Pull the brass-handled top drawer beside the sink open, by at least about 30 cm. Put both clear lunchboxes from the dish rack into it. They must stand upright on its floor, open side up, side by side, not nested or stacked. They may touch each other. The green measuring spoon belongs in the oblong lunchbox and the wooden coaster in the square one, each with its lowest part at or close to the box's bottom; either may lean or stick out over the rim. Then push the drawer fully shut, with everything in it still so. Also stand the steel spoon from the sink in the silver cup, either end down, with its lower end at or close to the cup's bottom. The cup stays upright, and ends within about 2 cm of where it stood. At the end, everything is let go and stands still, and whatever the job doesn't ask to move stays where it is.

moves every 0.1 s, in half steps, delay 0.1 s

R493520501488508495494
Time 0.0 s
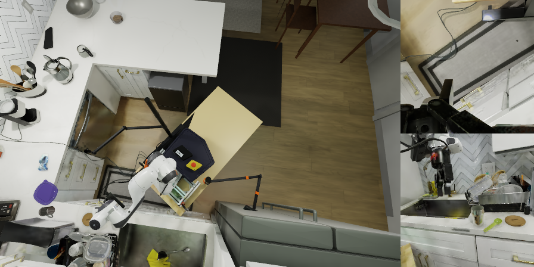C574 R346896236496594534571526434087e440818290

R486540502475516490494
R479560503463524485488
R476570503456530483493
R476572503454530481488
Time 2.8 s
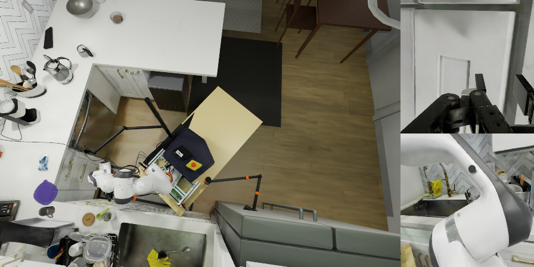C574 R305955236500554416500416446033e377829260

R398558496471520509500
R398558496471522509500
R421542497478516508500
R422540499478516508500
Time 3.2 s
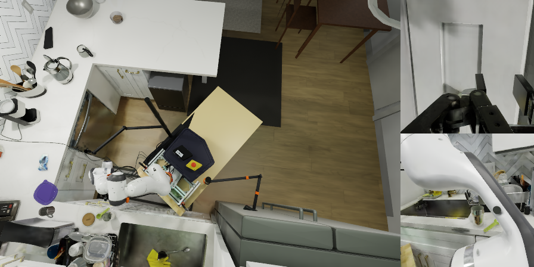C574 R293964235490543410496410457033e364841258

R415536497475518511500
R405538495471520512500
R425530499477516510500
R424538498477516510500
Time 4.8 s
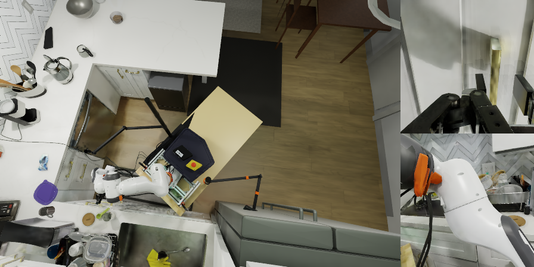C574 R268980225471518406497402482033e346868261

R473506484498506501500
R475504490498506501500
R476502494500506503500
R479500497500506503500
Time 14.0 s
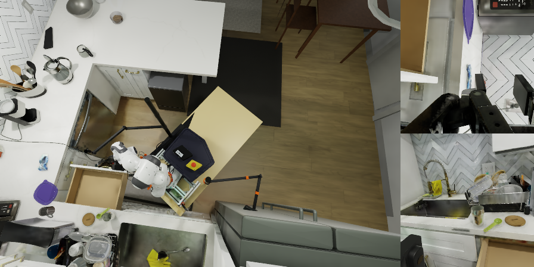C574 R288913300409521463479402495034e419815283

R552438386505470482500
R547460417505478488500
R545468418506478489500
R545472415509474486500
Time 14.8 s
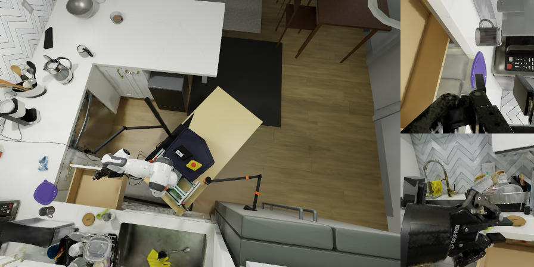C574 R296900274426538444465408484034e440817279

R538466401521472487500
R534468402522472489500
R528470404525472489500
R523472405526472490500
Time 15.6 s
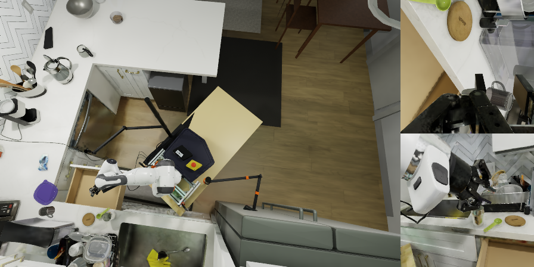C574 R302892245449558436461419457034e447819276

R519480406528470489500
R519484406528470489500
R518488408528470489500
R515490410528470489500
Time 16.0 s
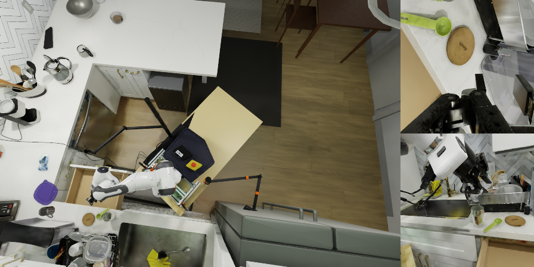C574 R304888230460568439464427443034e446819274

R515494410529472491500
R516496409532476494500
R519498412530478495500
R524500412533480498500
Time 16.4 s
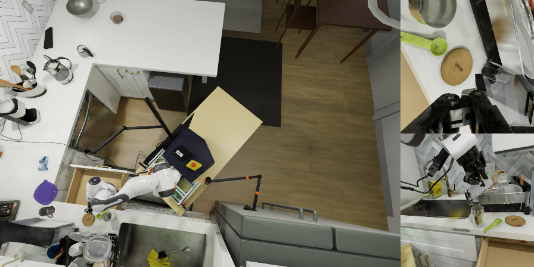C574 R307886216468577444469436430034e444818271

R530500416533484501500
R531500417534486502500
R534500420532490506500
R535500422533492511500
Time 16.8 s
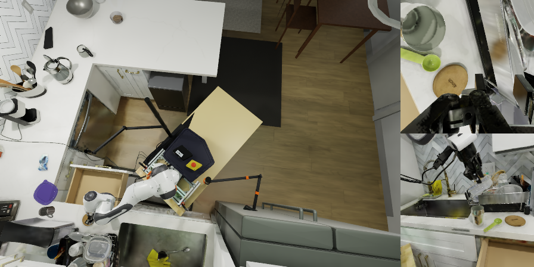C574 R312885202472584453474446420034e444818268

R535502424535494512500
R522502452528496510500
R523500456527498513500
R523500459529502518500
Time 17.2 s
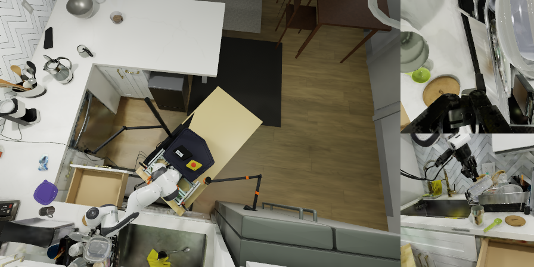C574 R319886187469588464479457412034e446819265

R529500451534502521500
R525498462529502518500
R528494462530502519500
R525490468530504522500
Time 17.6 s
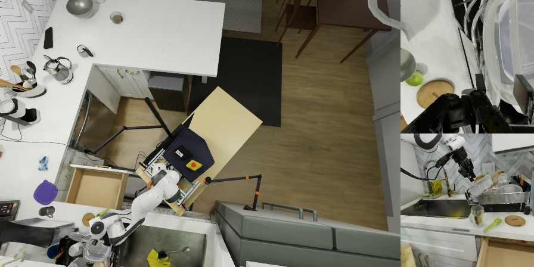C574 R325887178464589473480465408034e447820261

R524490466531504523500
R523490469530504522500
R512490489524504516500
R497500508522504513500
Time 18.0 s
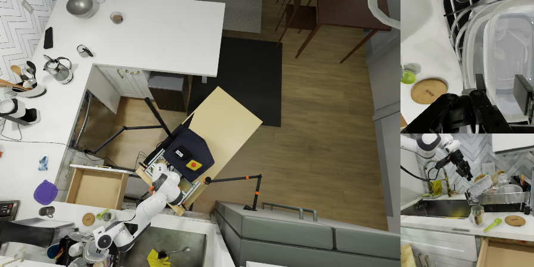C574 R331888167456588483482473405034e450822256

R485508519519504510500
R479514521516504510500
R480514517515502508500
R481512514514502509500
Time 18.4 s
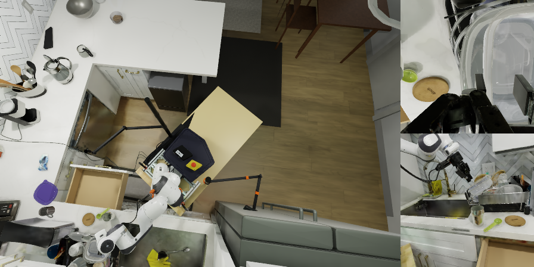C574 R330890167454588487481476405034e450823254

R479510510512500508500
R480510507511500509500
R480510507511500509500
R480510507509500508500
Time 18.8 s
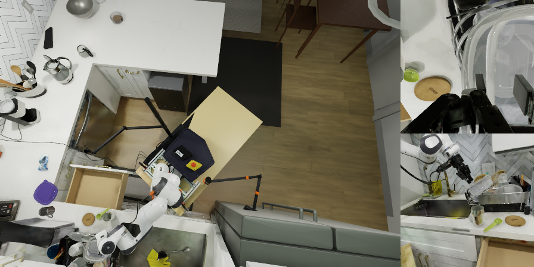C574 R330893167453588489481478404034e450824252

R482506510508500506500
R484502512508500506500
R484498512508498506500
R484498512508498506500
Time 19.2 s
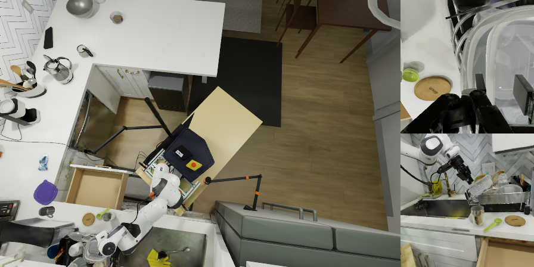C574 R329894166452587490481479404034e450824251

R484498512507498505500
R485498513507498505500
R487500509505500503500
R491500505
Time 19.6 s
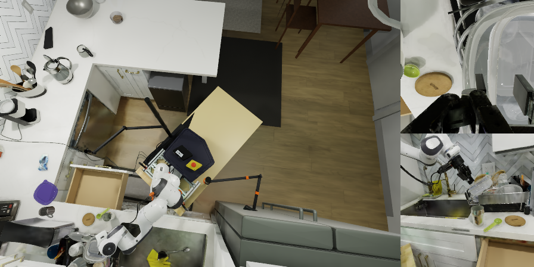C574 R328893167451587492482481404034e450824251

R496502501
hold
hold
hold
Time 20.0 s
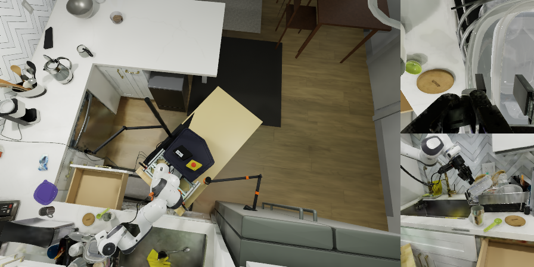C574 R327894168450586493482482403034e449824250

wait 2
R495514497500496500500
R486530496499494498500
R482538497
R480544501
R486538505
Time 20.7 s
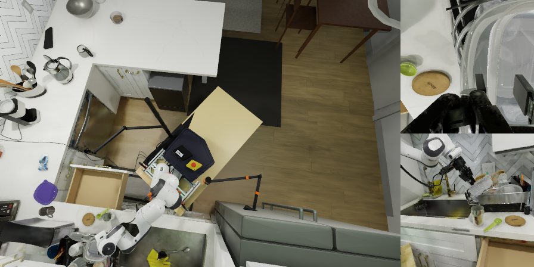C574 R326896167450586492483481403034e447823250

R491528505
R498518507503498500466
R501512507501498502466
R502508509503500503467
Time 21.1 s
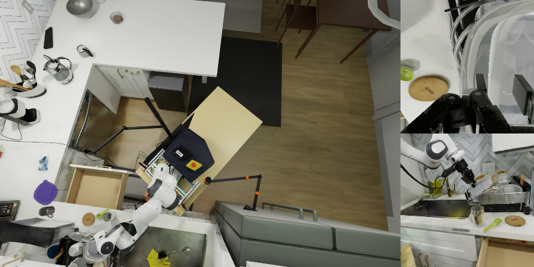C574 R324899166452587491484481403024e443822249

R502508509501500502484
R502508509501500502491
R501508510501500502491
R501506510501500502491
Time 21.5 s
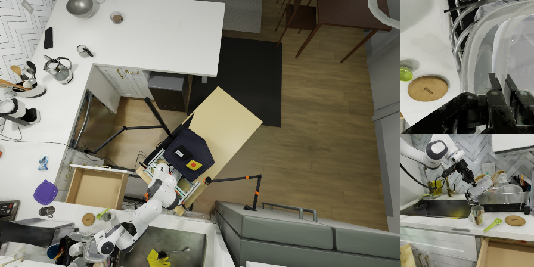C574 R324900166451587490484480403009e443822249

R504506510
R504506510
R504504510
R505504509
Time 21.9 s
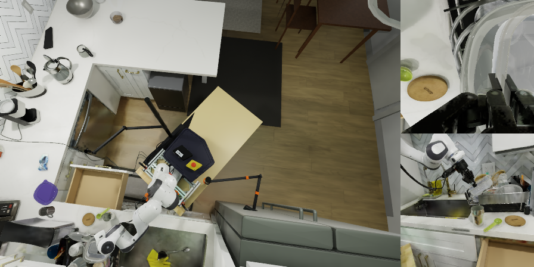C574 R324900166451587490484480403009e444822250

R512482508
R522460507
R536426508
R549392505
R547382517
R539384530500498497491
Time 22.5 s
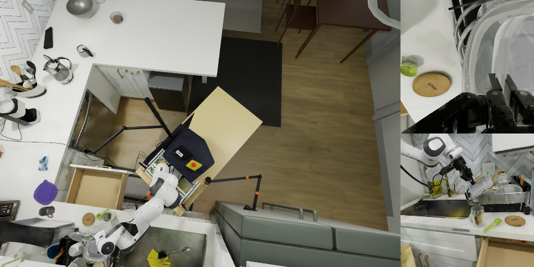C574 R326894168451587492483481403009e447822252

R516420555500496494491
R498454571498494489491
R486482581497494487491
R491498563497494487491
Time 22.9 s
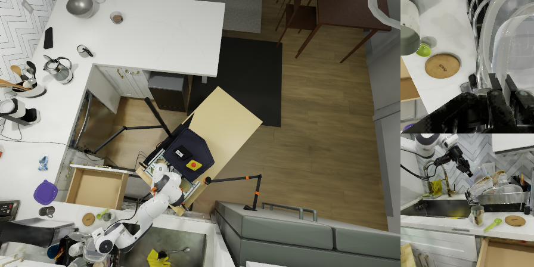C574 R326883176451587494483484403009e452823256

R493504562494494487491
R496504562494494487491
R491502569494494487491
R496500554495494488491
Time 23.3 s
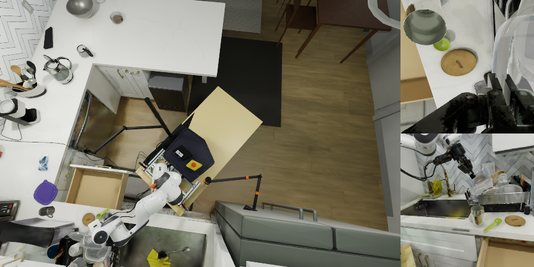C574 R321884188454589494483485403009e451822258

R496500556494494487491
R495502558494492487491
R491502569492492485491
R494502553492492488491
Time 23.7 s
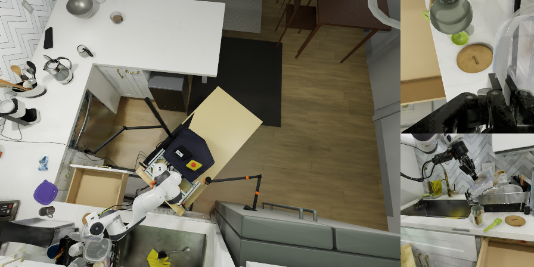C574 R317885199457590494484486402009e450821261

R494504553492492485491
R492506555492492485491
R487506562492492485491
R490504543491492487491
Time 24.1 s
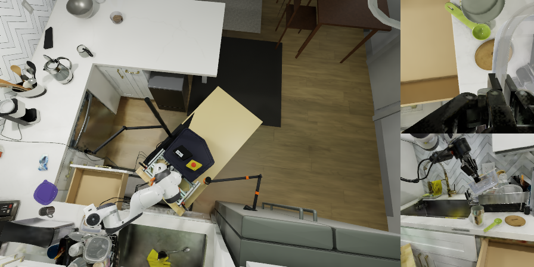C574 R313886211460592495484487402009e449821263

R487510543490492485491
R484516546491492484491
R478520554491492484491
R473528561491492484491
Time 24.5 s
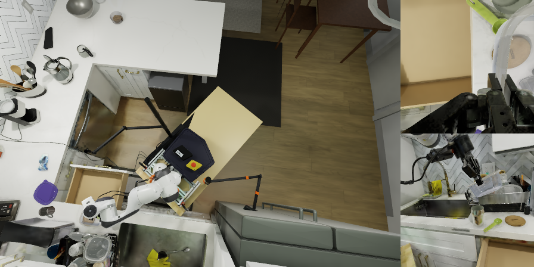C574 R310888223464593494485488402009e447819265

R469534564491492484491
R469534559491492484491
R468542557493494482491
R466546556494494484491
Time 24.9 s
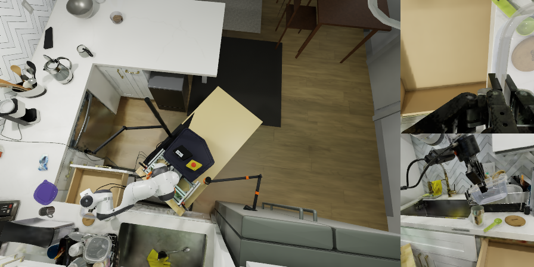C574 R306892234469595493486488402009e442818266

R468544549494494487491
R467550547494494487491
R466556546495494488491
R466556540495494488491
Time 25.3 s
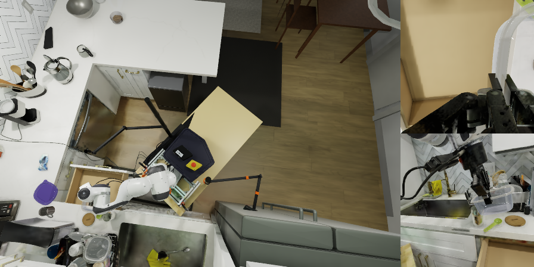C574 R302900243475597492486488402009e435816267

R466564540495494488491
R465572539496494490491
R466572537496494490491
R468578533496496490491
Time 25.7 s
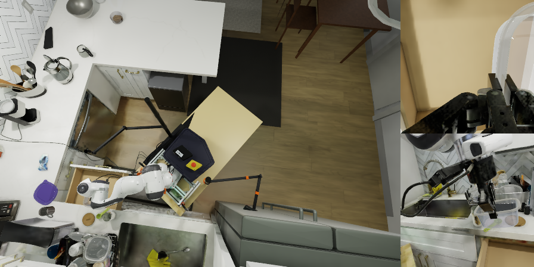C574 R299910250480598491486488402009e427815269

R471584531496496490491
R472588529498496491491
R476594527498494491491
R477596525499494490491
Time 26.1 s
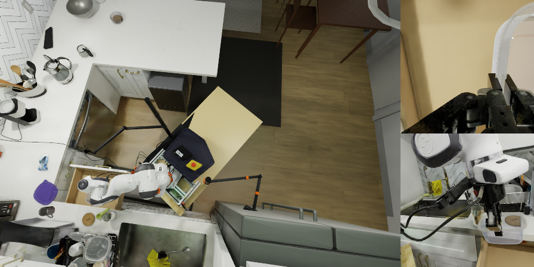C574 R296922255485598490486488402009e417815270

R479598524499496490491
R480574517499496493491
R479574518499496493491
R480578520499496493491
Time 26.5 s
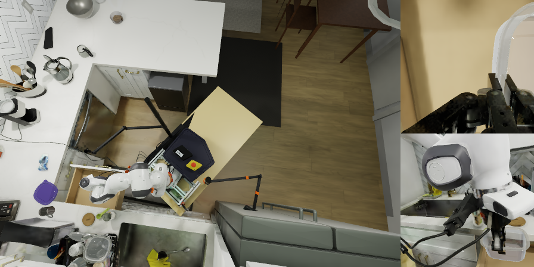C574 R295935258489599490486488402009e407816271

R477586523501496492491
R477572520499496493491
R475578520501496492491
R472580519501494492491
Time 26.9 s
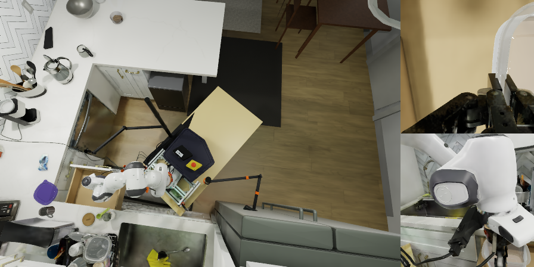C574 R294947261492599490486489402009e398818272

R469588522501494492491
R469572519499496493491
R470580518499496493491
R470584518499496493491
